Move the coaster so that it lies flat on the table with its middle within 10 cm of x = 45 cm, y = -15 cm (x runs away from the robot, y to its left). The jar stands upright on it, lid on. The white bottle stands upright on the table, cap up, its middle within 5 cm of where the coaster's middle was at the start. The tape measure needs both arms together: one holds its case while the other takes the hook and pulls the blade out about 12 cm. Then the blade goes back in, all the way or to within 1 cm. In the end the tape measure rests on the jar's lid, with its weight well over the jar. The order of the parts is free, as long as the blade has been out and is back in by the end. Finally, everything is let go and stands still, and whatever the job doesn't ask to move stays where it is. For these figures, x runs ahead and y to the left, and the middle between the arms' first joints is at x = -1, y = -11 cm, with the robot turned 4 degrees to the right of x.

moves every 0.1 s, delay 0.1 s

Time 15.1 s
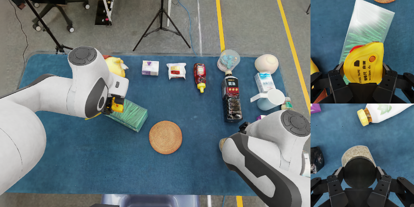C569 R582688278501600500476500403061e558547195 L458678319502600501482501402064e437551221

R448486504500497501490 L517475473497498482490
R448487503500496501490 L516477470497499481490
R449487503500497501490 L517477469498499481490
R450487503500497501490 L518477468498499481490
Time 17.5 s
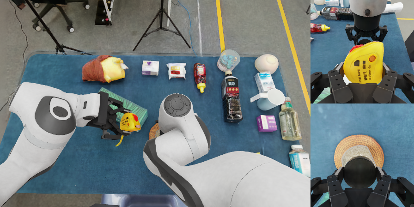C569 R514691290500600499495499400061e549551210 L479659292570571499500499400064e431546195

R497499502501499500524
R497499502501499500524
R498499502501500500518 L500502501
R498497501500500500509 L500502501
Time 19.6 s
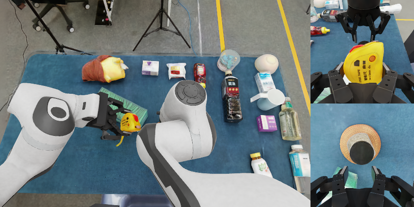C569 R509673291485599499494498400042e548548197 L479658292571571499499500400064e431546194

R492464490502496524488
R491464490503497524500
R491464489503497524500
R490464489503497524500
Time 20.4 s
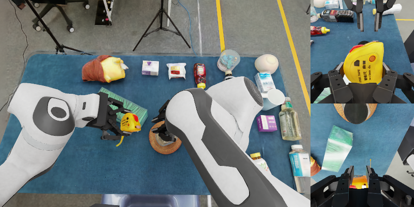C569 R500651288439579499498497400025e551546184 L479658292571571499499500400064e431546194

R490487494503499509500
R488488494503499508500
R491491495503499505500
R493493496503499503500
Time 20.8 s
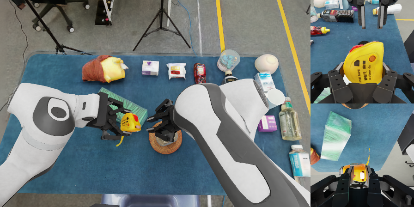C569 R496647287431572499499497400025e551546183 L479658292571571499499500400064e431546194

R495495497503500502500
R495496498
R495496498
R495497499
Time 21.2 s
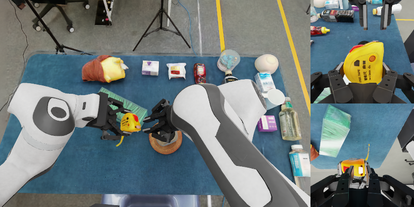C569 R493645287429571499499498400025e551546182 L479658292571571499499500400064e431546194

R494497500
R496498500
R498499501
hold
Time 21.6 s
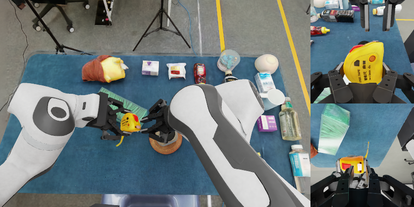C569 R491644286429570498500498400025e551546181 L479658292571571499499500400064e431546194

hold
hold
hold
R501501502
R502501501
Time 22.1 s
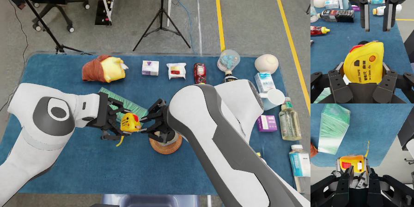C569 R490643286428570499500499400025e551546181 L479658292571571499499500400064e431546194

R503502500
R504502499
R504502499
R503501499
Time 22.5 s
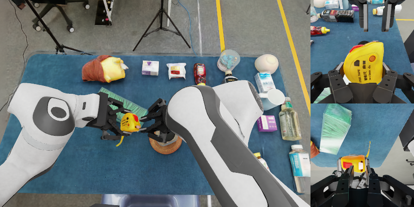C569 R491643287429570501499500400025e551546181 L479658292571571499499500400064e431546194

hold
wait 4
R497505501
R495509502
R492512502
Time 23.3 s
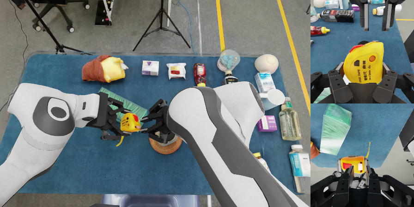C569 R491644286429571501498500400025e551546180 L479658292571571499499500400064e431546194

R489515502
R491513503
R493510503
R495507504
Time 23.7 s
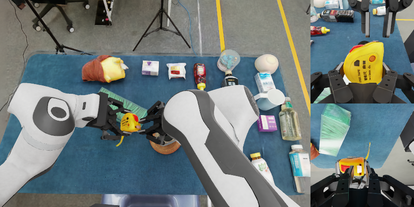C569 R489646286429571501498500400025e550546181 L479658292571571499499500400064e431546194

R496506504
R496505504500498500495
R496505504500498500495
R496505504500498500491
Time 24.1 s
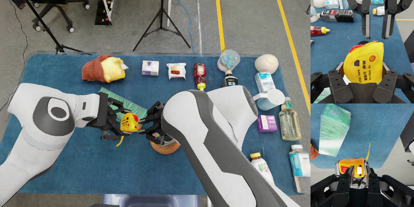C569 R489647286429571501498500400022e550546181 L479658292571571499499500400064e431546194

R496503504500499500495
R497501504500499500492
R497500503500499500495
R498500502500500500490
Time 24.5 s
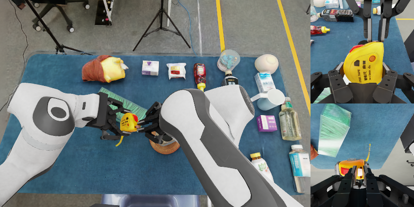C569 R488648286429571501499500400013e550546183 L479658292570571500499501400064e431546194

R498500501500500500495 L503499498
R499500501500500500490 L503499498
R499500501500500500490 L503499498
R499500500500500500490 L503499498
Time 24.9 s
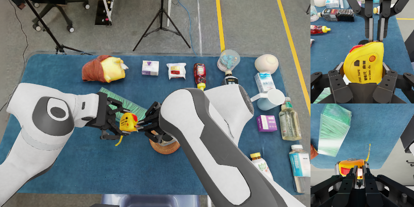C569 R488648287429571500500500400010e550546184 L478658292570571500499501400064e431546194

L503499498
L503499498
L503499498
L503499498
L503499498
L503499498
R507493501 L503499498
R514485501 L503499498
R524475501 L503499498
R533465501 L502500498
R541457501 L499501498
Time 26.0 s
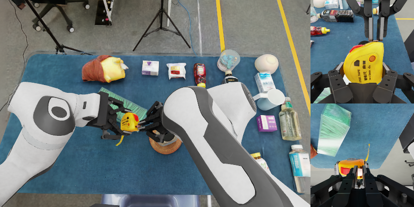C569 R490646287429570499501500400010e551546183 L479658292570571499498501400064e431546194

R545452501 L498502498
R546451500500503499490 L497503497
R545451499500503499490 L497503497
R539456498500503499490 L497503497
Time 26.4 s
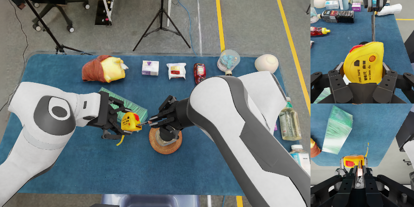C569 R500637287429570498502499400010e553546178 L480657292571571499499501400064e431546194

R534461497 L497503498
R523471496 L497502498
R515479495 L498501499
R509484495
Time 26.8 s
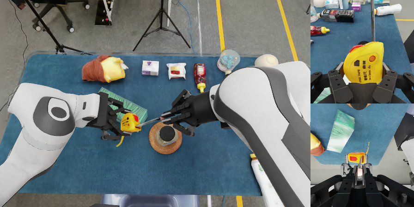C569 R508629288429570499501500400010e553546174 L479658292571571499499500400064e431546194

R507487495
R506488495
R504491495
R501496495 L499499502
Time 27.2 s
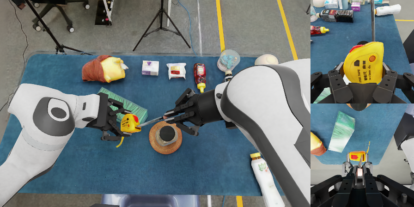C569 R510626288429570500499500400010e553546173 L479658291571570499499499400064e431546194

R499500496 L499499503
R498503496 L499500503
R498505497 L499500503
R498505497 L499500503
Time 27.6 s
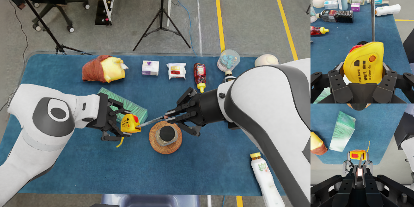C569 R511624287429571501499501400010e553546171 L479658291571570499498500400064e431546194

R499505497 L499500503
R499504498 L499500503
R500504499 L499500503
R500503500 L499500503
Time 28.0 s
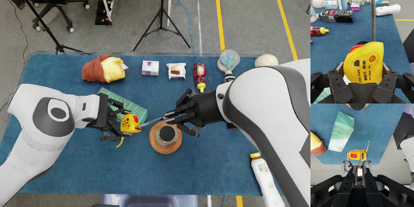C569 R510625287429571500499500400010e553546171 L479658291571570499498500400064e431546194

R501502500 L499500503
R501502501 L499500503
L499500503
L499500503
L500500502
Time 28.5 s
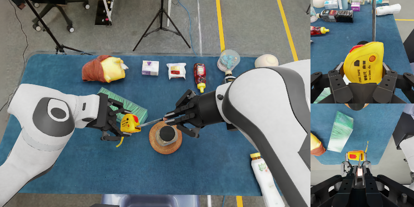C569 R510625286429571500499499400010e553546171 L479658291571571499499500400064e431546194

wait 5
R494507502
R487514502
R478522501
R470529501
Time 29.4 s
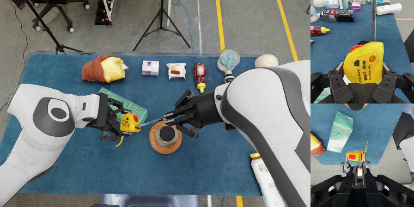C569 R509627286429571499499499400010e553546172 L479658291571571500499501400064e431546194

R466533501
R466534501
R466533501
R467532501
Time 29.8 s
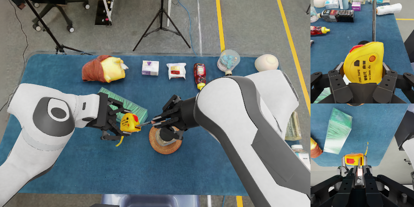C569 R500636286429571499499498400010e552546176 L479658292571571500499501400064e431546194

R470529501
R473525501
R479520502
R483516502
